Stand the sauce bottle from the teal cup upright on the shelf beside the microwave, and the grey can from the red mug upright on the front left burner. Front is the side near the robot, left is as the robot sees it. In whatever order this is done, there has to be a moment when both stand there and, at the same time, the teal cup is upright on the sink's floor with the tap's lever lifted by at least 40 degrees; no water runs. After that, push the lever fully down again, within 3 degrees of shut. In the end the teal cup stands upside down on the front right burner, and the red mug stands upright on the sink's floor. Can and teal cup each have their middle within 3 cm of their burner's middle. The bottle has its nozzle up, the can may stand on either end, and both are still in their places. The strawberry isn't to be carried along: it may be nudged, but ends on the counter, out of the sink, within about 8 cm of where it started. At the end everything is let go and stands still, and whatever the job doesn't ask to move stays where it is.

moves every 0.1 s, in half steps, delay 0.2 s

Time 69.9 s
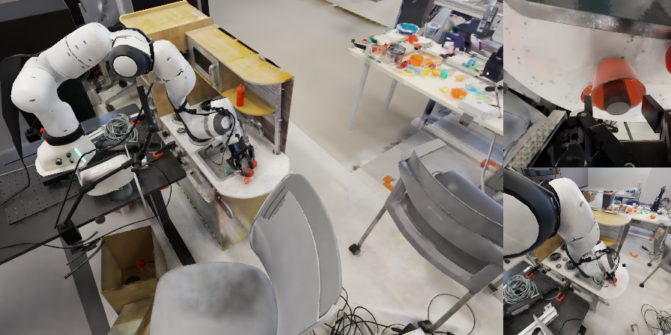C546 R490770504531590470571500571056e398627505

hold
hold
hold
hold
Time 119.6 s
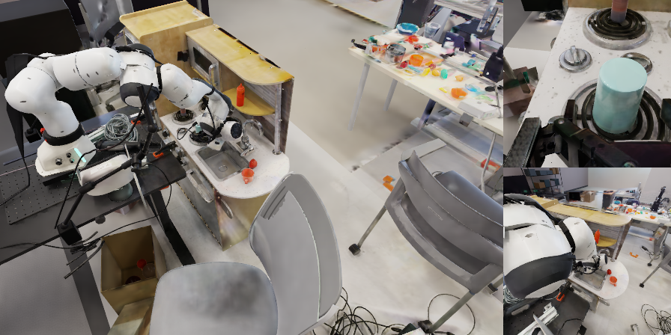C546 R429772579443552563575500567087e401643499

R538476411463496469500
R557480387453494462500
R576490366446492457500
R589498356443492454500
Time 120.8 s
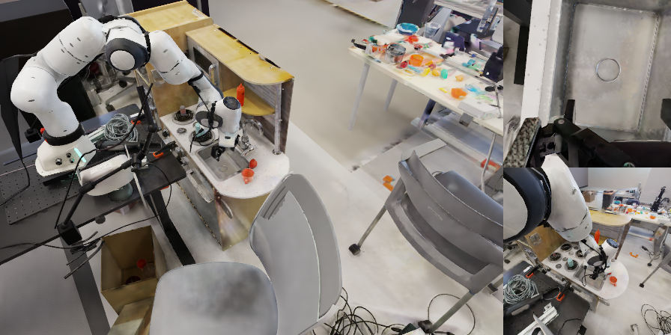C546 R467769526488598515574499567087e395620507

R617486407474514482500
R602498425478512486500
R576512451482508491500
R557520466487504495500
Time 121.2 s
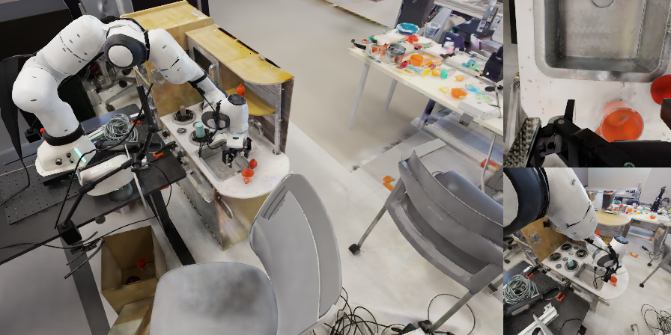C546 R481763511498600505579499561087e395621507

R538524482490502498500
R526524490492500502500
R517522494492498502500
R514520496493498503500
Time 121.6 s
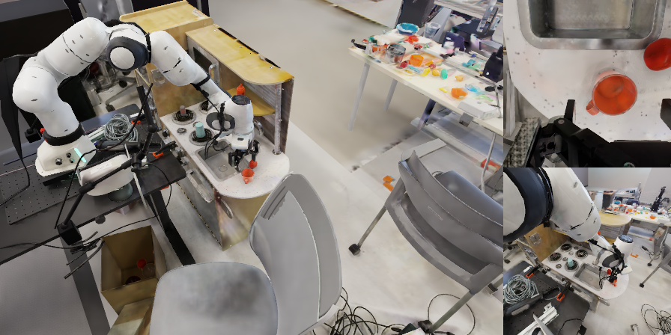C546 R488763506502600501581498558087e396624507

R511518495493498503500
R511518495493498503500
R514516496495498503500
R515510499
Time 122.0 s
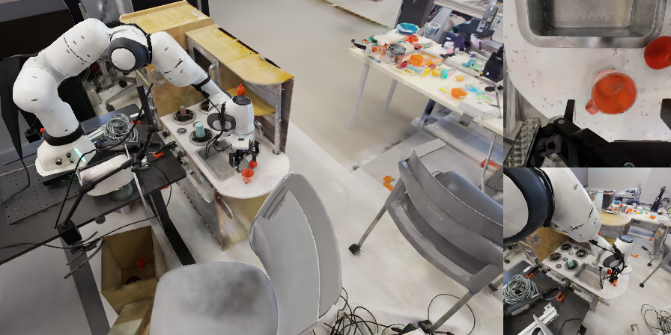C546 R488764506501600499581499559087e397625508

R513504500
R509498500
R502494499
R497492499
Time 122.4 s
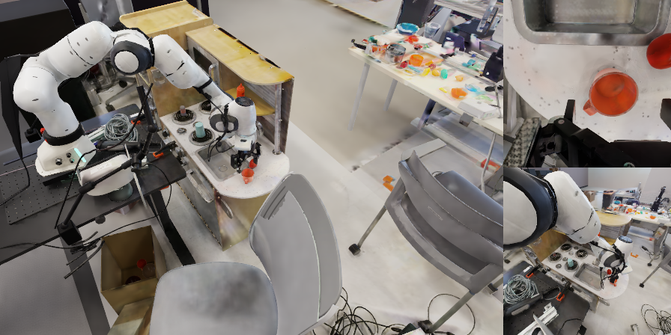C546 R490766506501600497580501559087e397628509

R496494500
R494494501
R494494501
R494494501
R494494501
R494494501
R494494501
R494494501
R494496501
R494496501
R494498501
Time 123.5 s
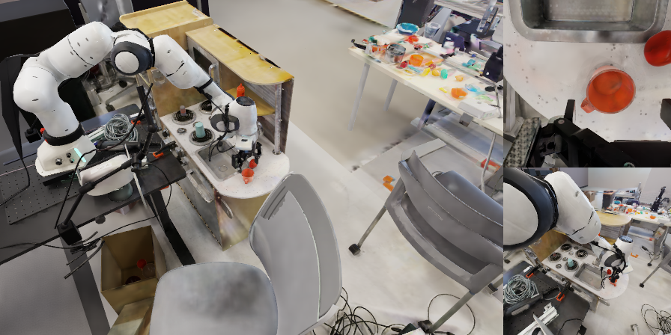C546 R491765506501600497580501559087e397628509

R496498500
hold
hold
hold
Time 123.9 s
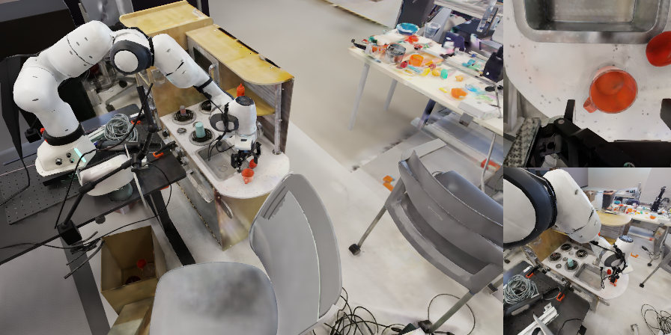C546 R490765505501600497581501559087e397628509

R504502503
R504502503
R512514501
R521526499
R523542498
R525560497
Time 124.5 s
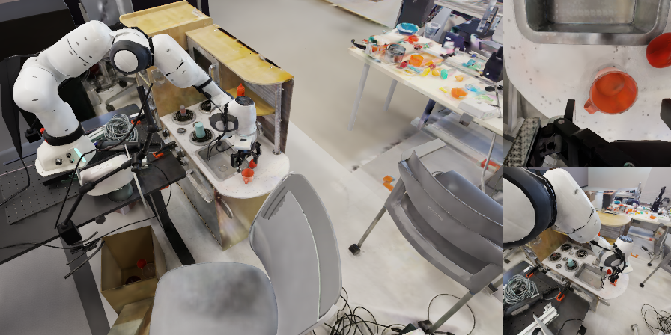C546 R490765506501600498581501559087e397628509

R525570497
R523574498
R524568500
R526560499
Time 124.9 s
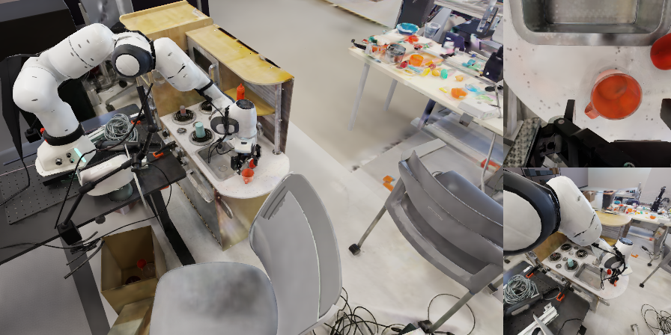C546 R490770505500600498581501559087e398632508

R527548501
R527540501
R518532500
R507526501
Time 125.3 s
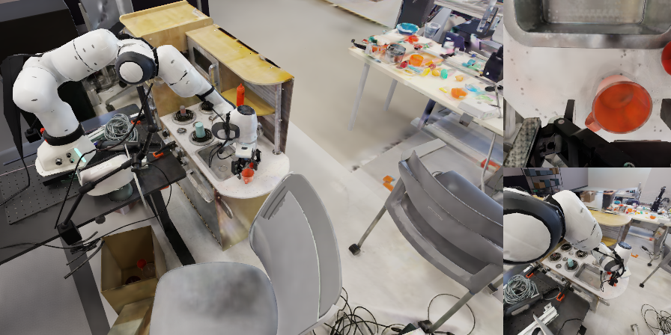C546 R490775505499600498581502559087e399636508

R507524501
R509522500
R511520499
R510520498
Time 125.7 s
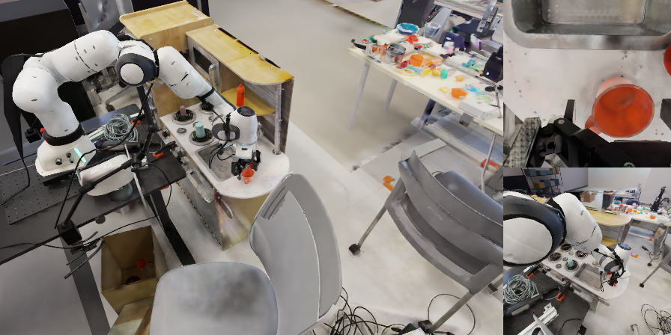C546 R490776505499600498581502559087e399637508

R510520498
R508520498
R509516500
R509508500
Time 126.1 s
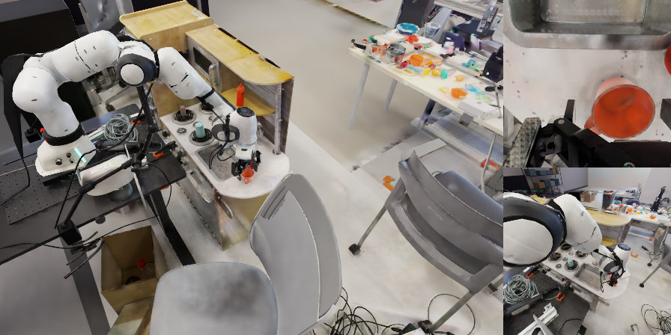C546 R490778505500600498581501559087e399638508

R510502502
R510496502
R507496501
hold
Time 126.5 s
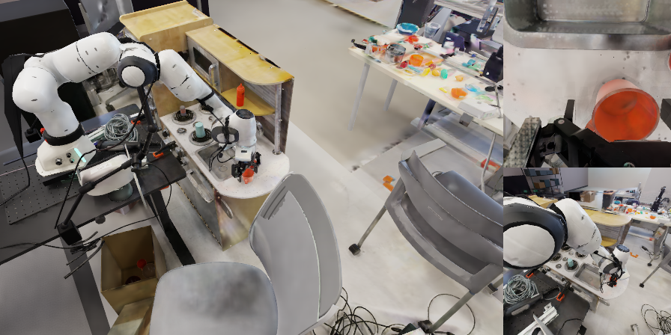C546 R491779505501600498580500559087e399640508

hold
R495502498
R495502498
R496500500
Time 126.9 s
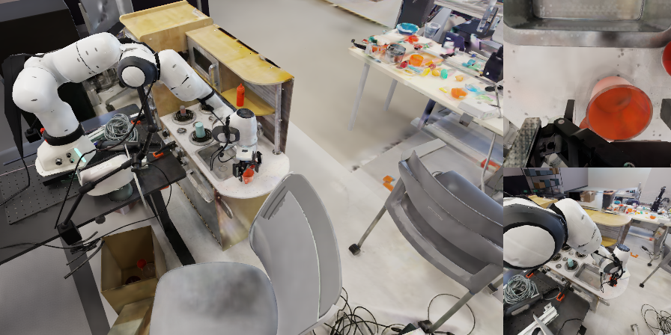C546 R491779505502600498580500559087e399640508

hold
hold
hold
hold
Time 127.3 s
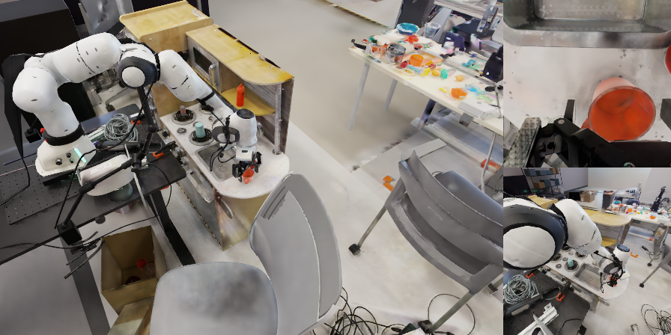C546 R491779505501600498580500559087e399640508

R500498500500500500460
R500498500500500500460
R500498500500500500460
R500498500500500500460
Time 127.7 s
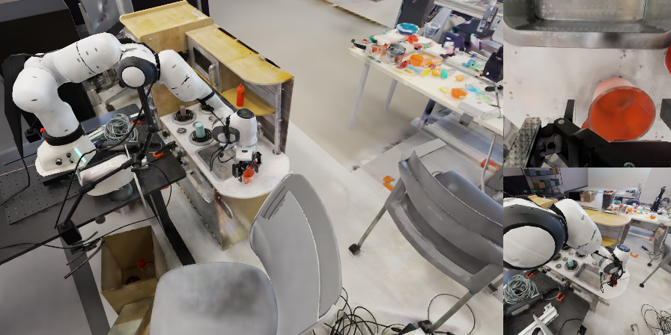C546 R491779505501600498580500559073e399640508

R499498498500500500460
R499498498500500500460
R499498498500500500460
R497498499
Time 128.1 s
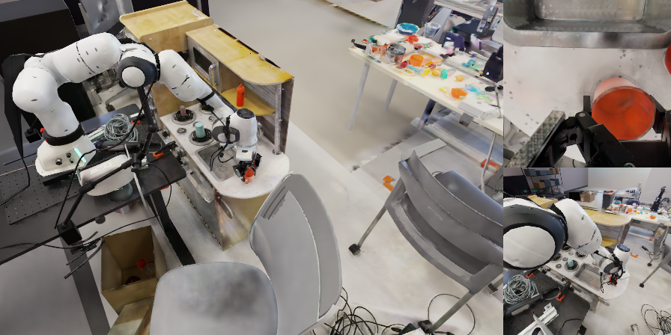C546 R491779505501600498580500559058e399640508

R497498499
R497498499
R498498501
R494484501
R488470499
R488442499
R487414500
R466394521500490500490
R439382540499478503490
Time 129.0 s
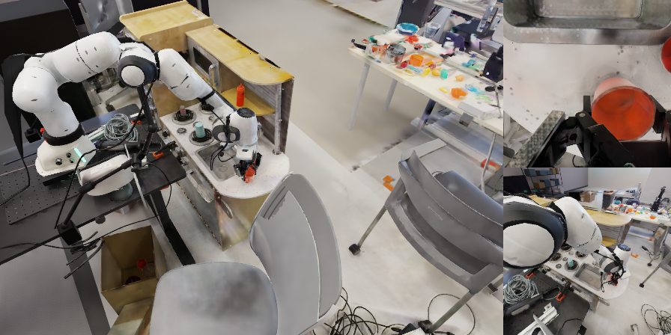C546 R492776505502600498581500559058e399637508

R402408573499460503490
R376438597497446504490
R363488607498438501490
R361526608497436499490
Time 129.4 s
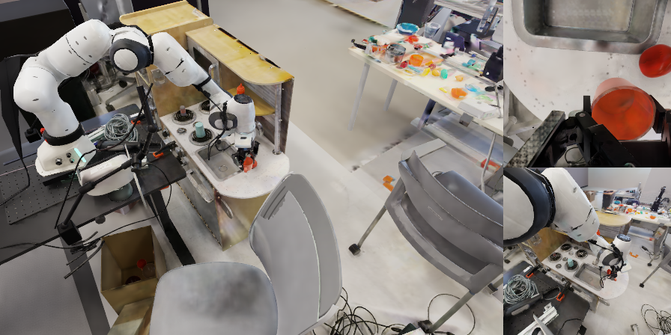C546 R486762513502600499573500569058e395624511

R388578582499446498490
R419614554499460498490
R457632525499474498490
R488642508500482496490
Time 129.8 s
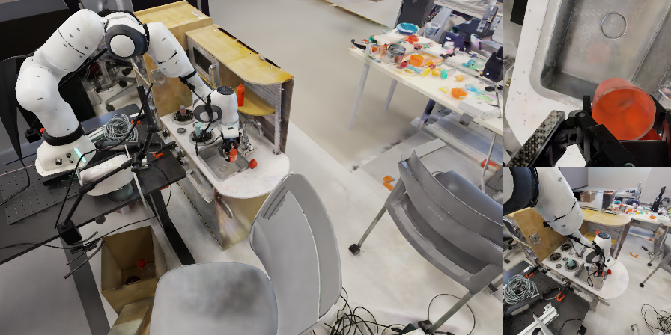C546 R470768526500600499555501583058e392619517

R507626506499488494490
R518606509501490493490
R522578514502492495490
R522558514504492494490
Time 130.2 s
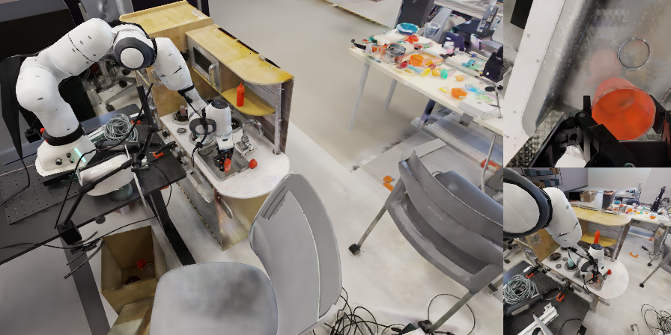C546 R464785527500600497550502586058e395630519

R520540515504492494490
R518530514505494496490
R513522514505494496490
R513516514505494496490
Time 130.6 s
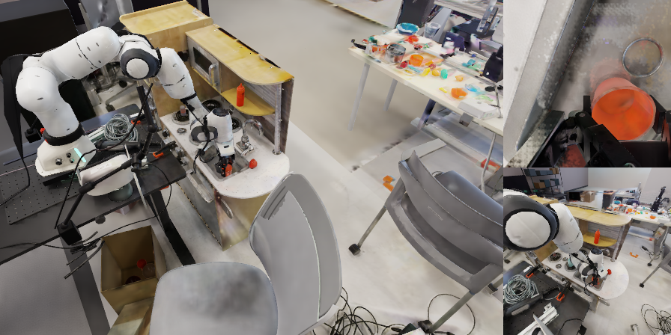C546 R465794527500600497550502587058e397638519

R510512513503494496490
R509510514503492496490
R507508514503492496490
R506510513503492496490
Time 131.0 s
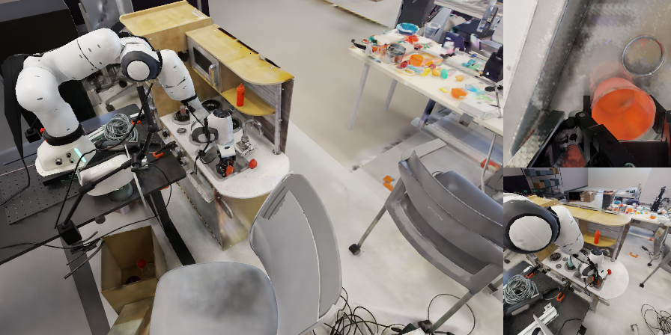C546 R466795527501600497550502587058e397640519

R505510511503494496490
R505508506
R505506502
R502502499
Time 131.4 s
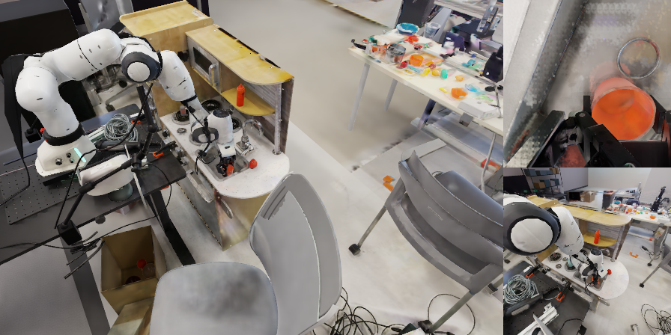C546 R466796528502600498547501588058e397640519

hold
hold
hold
R498502501500500500520
R498502501500500500520
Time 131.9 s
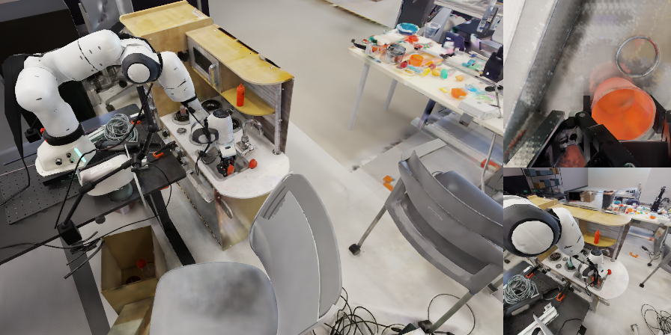C546 R467796528502600498547500588058e397641518

R498502501500500500520
R498502501500500500516
hold
R503494501
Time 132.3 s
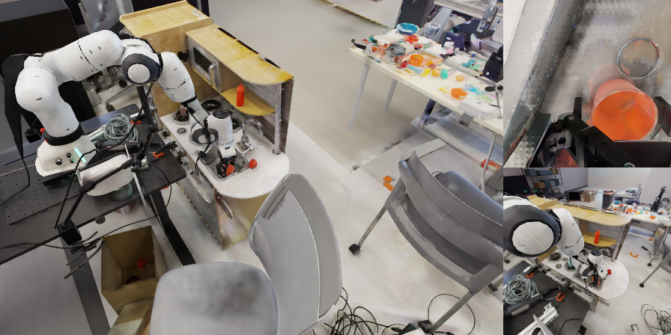C546 R466797528502600498547500588078e397641518

R504492500
R502494499
R499494498
R497496499
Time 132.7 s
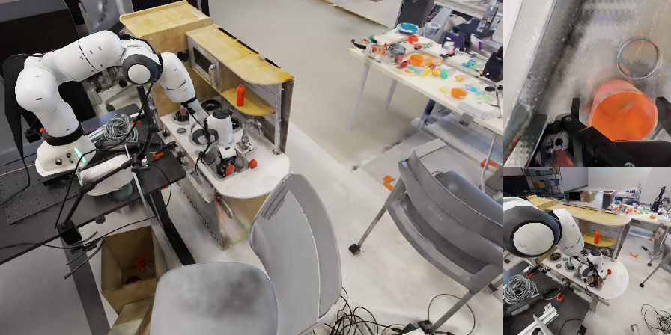C546 R467797529503600499547500588078e397642518

R497496499
R497496499
R489482496
R480466496
R480438496
R478412495
R479378497
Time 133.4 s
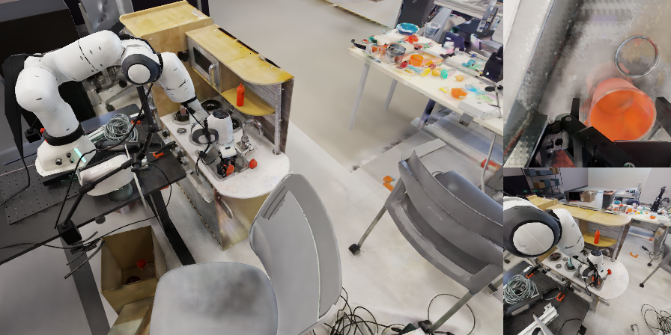C546 R467796529503600499547500588078e397640518

R477354498
R474358497
R471368496498500505500
R469400495496500506500
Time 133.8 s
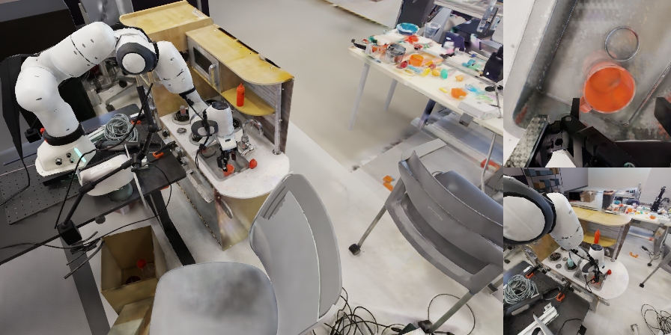C546 R469780529505600500547498588078e395628517

R469428495496500506500
R471458494
R474478492
R478490491
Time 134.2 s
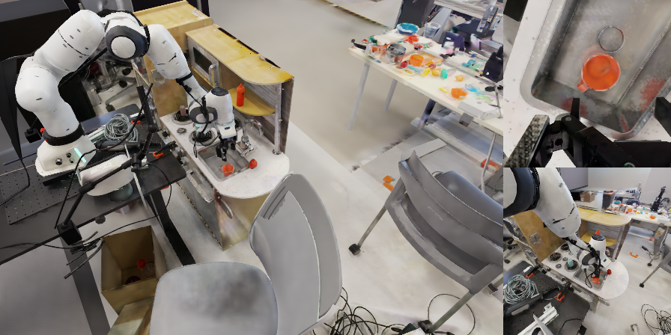C546 R468767530503600500547498588078e392617516

R480492492
R483490493
R489488496
R495488498
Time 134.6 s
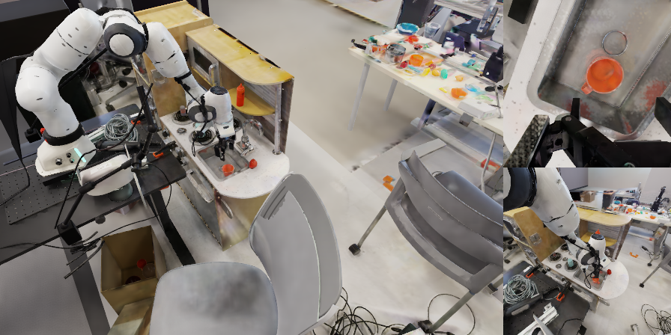C546 R466767529502600499547500588078e391616517

R498492501
hold
hold
R502506499
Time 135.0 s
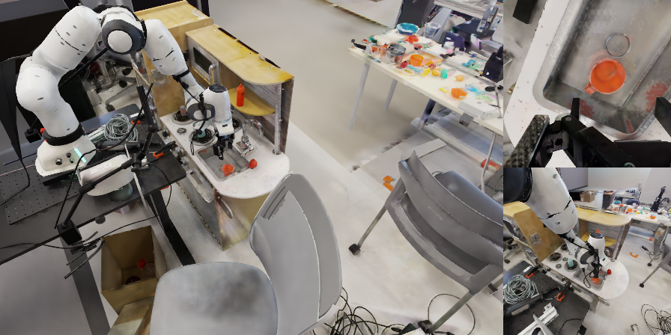C546 R465765529502600498546501589078e390614517

R503506501
R503506501
R503506501
R503506501
R503506501
R503506501
R503506501
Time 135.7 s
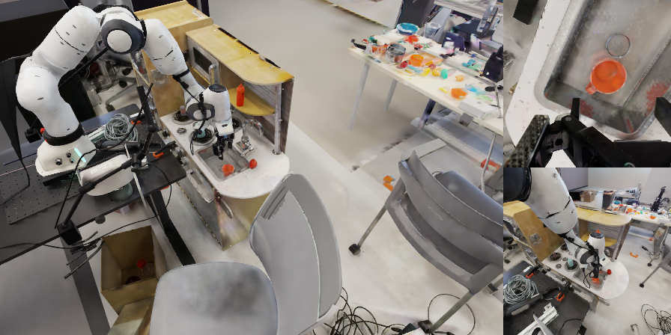C546 R465765528502600498547501588078e390614517

R503506501
R503506501
R503506501
R505504502
R505502502
R505502502
R508500503
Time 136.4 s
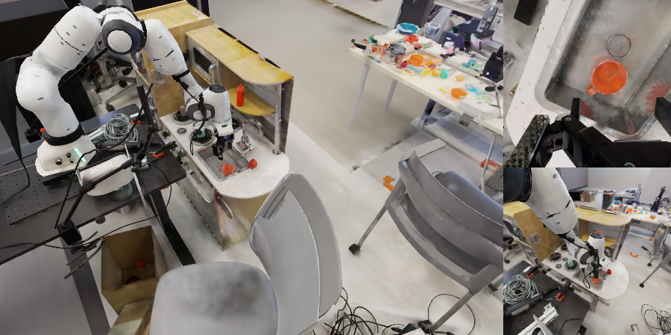C546 R464766528501600498547501588078e390614517

R507500501
R505502502
R505502502
R503502501
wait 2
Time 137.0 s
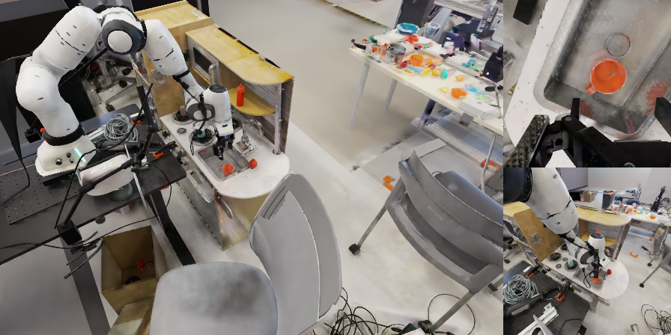C546 R465766528502600498547501588078e390614517

hold
hold
hold
hold
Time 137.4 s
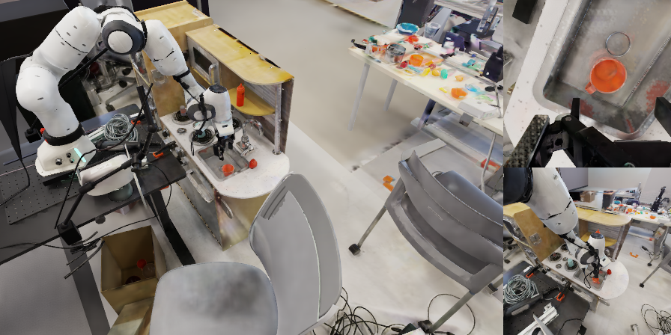C546 R465766528502600498547501588078e390615517

done
